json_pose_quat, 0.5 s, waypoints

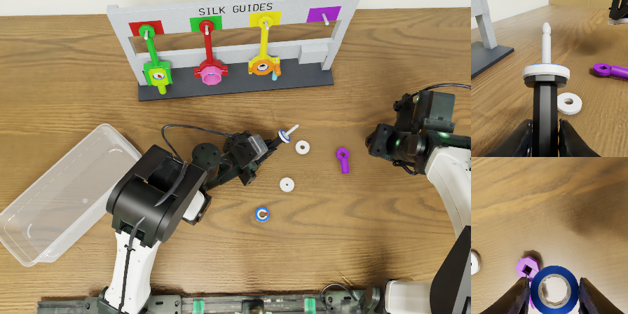R 343 -283 89, 40 14 -91, -24 -94 -25, 33. L 350 -47 58, 48 -86 -20, -88 -48 -2, 15. Camera 43 39 904, 32 -1 -95, -2 -100 0
{"right": {"position": [0.343, -0.283, 0.089], "rotation": [0.100, -0.965, 0.146, -0.193], "gripper": 0.033}, "left": {"position": [0.350, -0.047, 0.058], "rotation": [0.316, 0.663, -0.399, 0.549], "gripper": 0.015}}

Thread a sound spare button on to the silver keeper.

{"right": {"position": [0.391, -0.150, 0.142], "rotation": [0.344, -0.927, 0.118, -0.090], "gripper": 0.000}, "left": {"gripper": 0.000}}
